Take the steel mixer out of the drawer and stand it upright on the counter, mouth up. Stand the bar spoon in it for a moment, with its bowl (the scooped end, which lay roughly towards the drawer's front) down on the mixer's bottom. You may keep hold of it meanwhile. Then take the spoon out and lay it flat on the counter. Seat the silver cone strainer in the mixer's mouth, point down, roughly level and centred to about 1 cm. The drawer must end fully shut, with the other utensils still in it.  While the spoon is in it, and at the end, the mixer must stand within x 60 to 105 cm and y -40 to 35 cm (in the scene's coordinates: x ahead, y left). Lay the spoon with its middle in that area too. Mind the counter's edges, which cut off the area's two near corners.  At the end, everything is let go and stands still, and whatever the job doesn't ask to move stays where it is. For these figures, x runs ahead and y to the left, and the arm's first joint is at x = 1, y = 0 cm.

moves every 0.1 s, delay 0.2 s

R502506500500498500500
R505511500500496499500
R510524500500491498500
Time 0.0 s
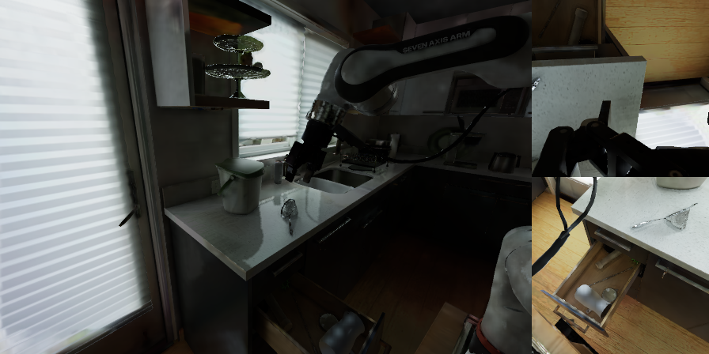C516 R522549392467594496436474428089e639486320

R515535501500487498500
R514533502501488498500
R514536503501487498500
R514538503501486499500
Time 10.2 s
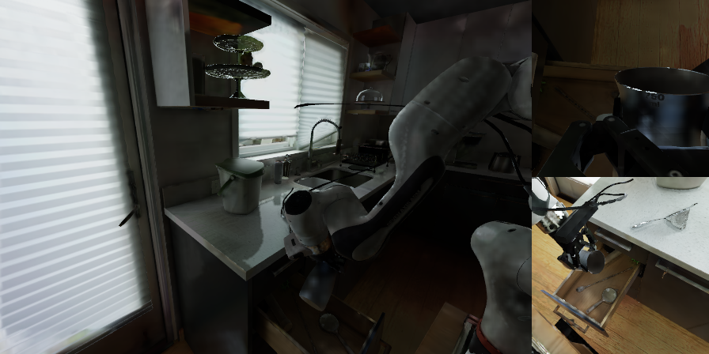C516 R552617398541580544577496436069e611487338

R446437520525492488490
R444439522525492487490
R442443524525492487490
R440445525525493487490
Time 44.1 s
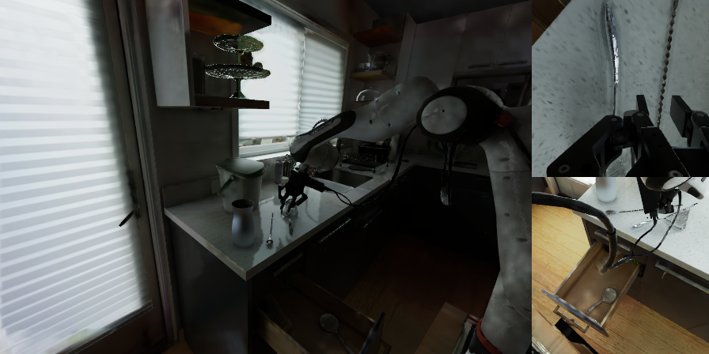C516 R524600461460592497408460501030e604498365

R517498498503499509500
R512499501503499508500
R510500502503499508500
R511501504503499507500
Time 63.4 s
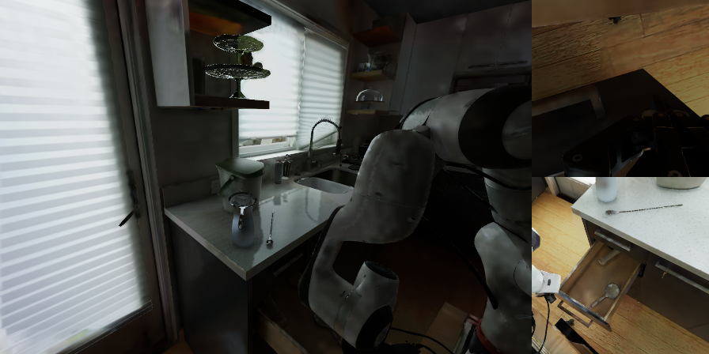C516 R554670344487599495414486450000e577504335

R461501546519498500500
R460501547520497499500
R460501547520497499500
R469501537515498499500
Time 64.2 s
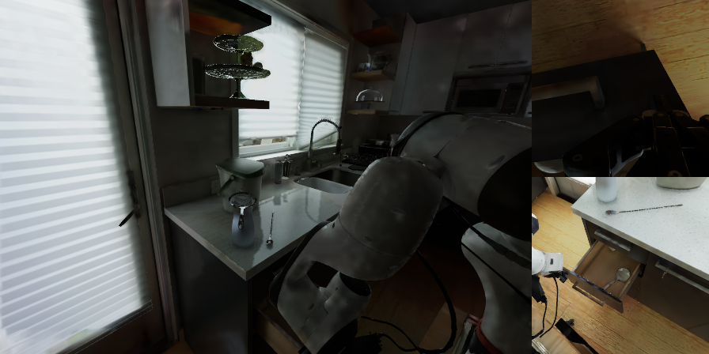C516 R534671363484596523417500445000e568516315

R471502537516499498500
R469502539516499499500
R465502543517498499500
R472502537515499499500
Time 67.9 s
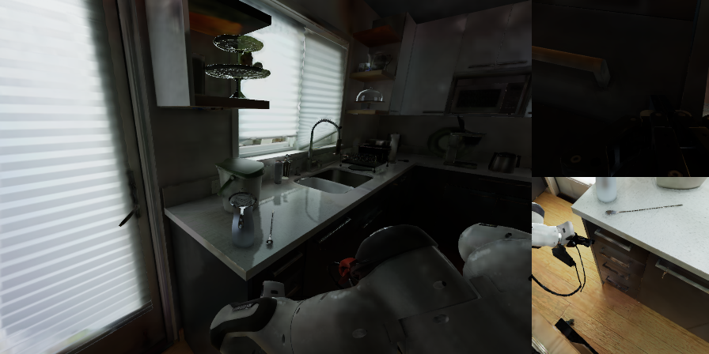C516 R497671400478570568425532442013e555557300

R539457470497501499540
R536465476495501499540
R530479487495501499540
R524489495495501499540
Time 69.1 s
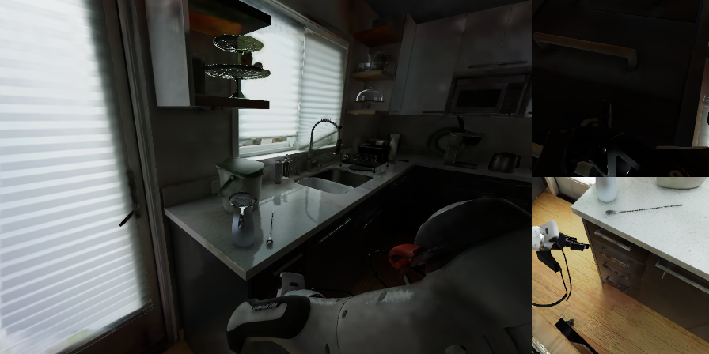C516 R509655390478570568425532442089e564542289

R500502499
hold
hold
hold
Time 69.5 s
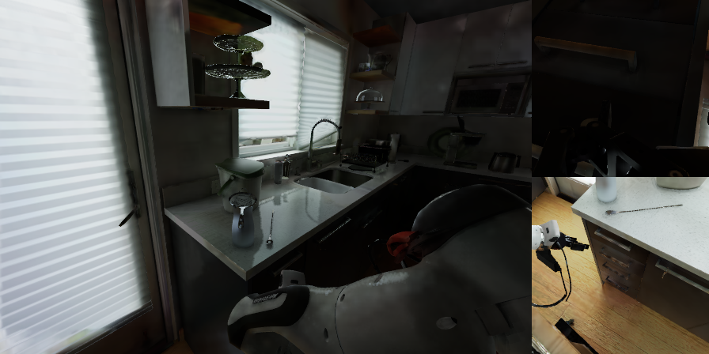C516 R509655390478572566424530442089e564540291

hold
R500499502
R500499502
R500499502
R500499502
R500499502
R500499502
R500499502
R499499502
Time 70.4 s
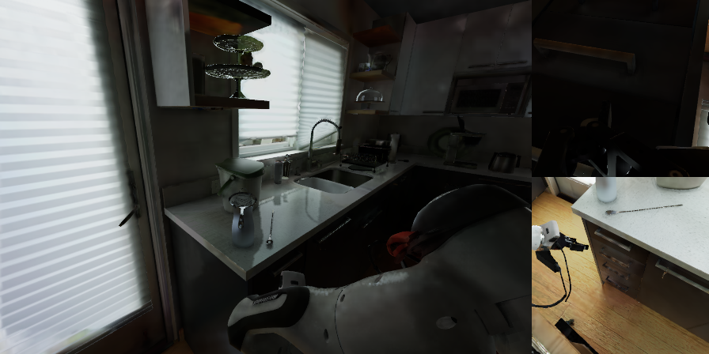C516 R509655389479572566425531442089e564540291

R498499501
R498499500
R497499500
R498499500
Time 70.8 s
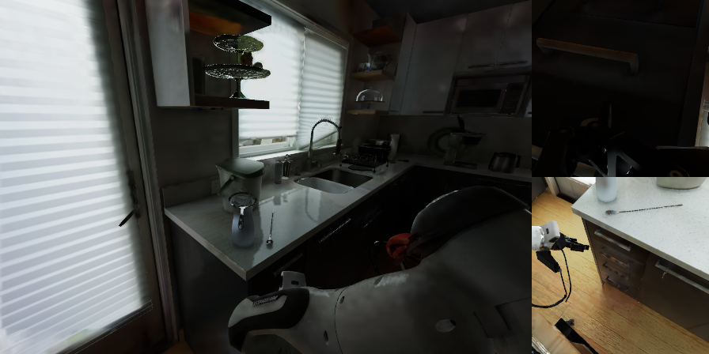C516 R510655390479572566425532442089e563540291

hold
hold
hold
hold
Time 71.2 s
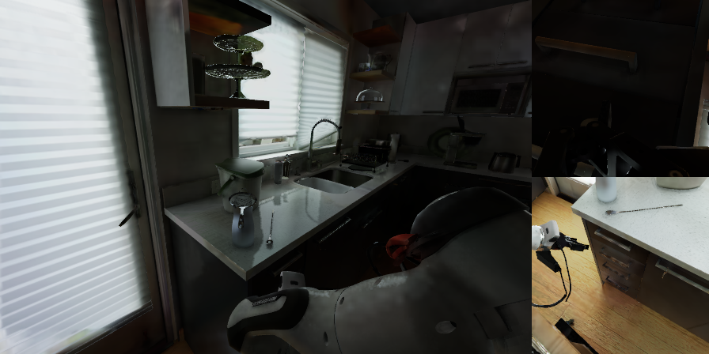C516 R509655390479572566425532442089e563540291

hold
hold
hold
hold
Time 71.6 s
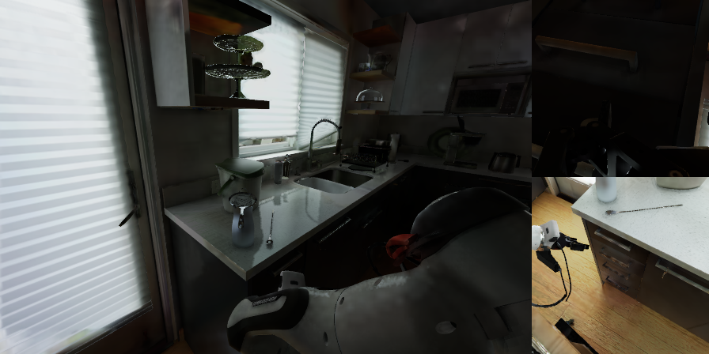C516 R509655390479571567425532442089e563540290

hold
hold
hold
hold
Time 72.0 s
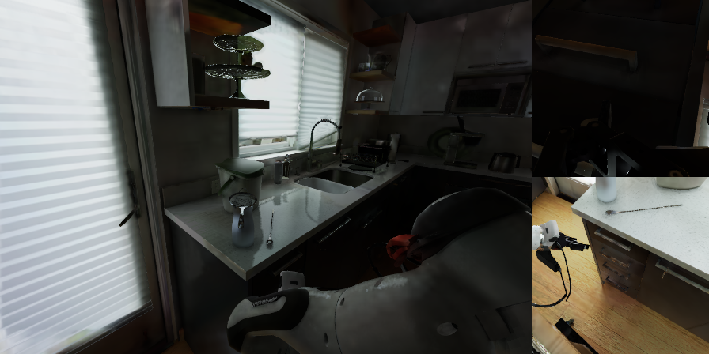C516 R509655390479571567425532442089e563540290

hold
hold
hold
hold
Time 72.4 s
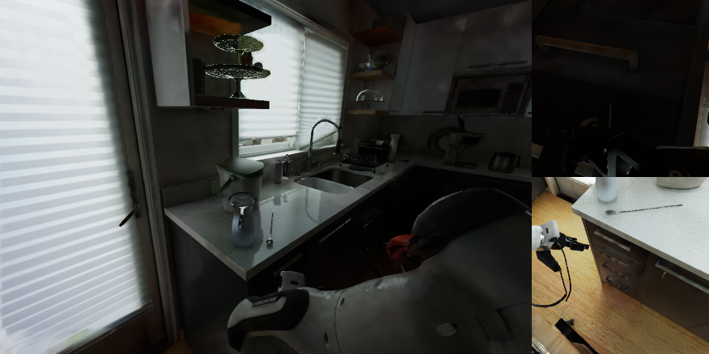C516 R509655390479571567425532442089e563540290

done
